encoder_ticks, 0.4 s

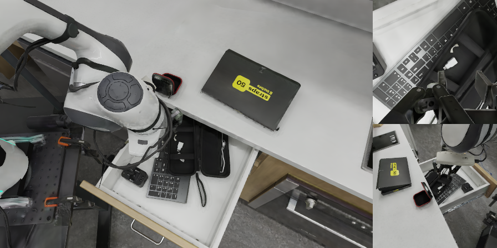R joints -23 10 26 -142 19 160 40, 512 46 5, 15 20 -97, 81 54 23, 39. Camera 557 -244 658, 2 44 -90, 100 -6 -1
1789,2167,2339,431,2267,3865,2504,39

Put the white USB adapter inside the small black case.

1857,2209,2258,477,2200,3841,2787,40
